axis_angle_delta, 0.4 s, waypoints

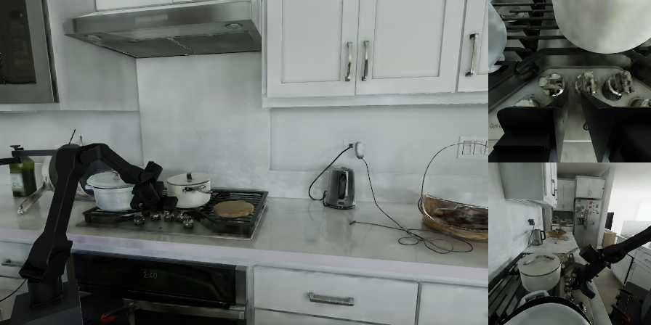R 390 325 53, 44 46 -77, 72 -70 -1, 17. Camera 78 -829 456, 53 83 -17, 84 -54 -1

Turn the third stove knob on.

position: 1.3 -1.3 0.0; rotation: -0.41 -0.91 -0.08 0.2; gripper: 1.9
